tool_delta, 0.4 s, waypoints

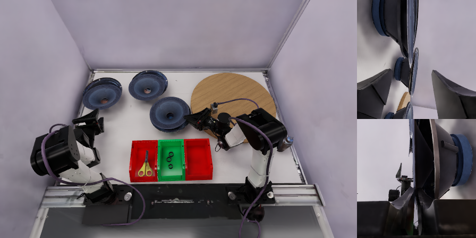R 45 750 455, -78 11 61, 10 99 -5, 2. L -388 740 460, -20 16 97, -2 -99 16, 58. Camera 856, 0 86 51, 100 0 0

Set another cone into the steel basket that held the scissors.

R498505496501501500498 L500500500500500500499
